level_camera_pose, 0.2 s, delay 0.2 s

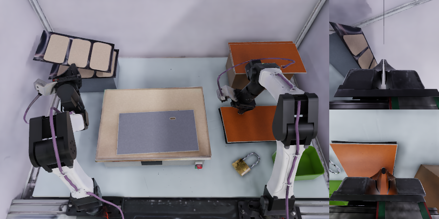R 306 888 559, -35 94 -2, -6 0 100, 12. L -373 712 654, -42 -12 90, 30 -95 2, 2. Camera 937, -1 84 54, 100 2 0
R577722390465594498494500600012 L407678413458488590530405502002

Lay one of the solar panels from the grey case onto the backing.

R577723390466594499495499600000 L407678414458488590530405502000
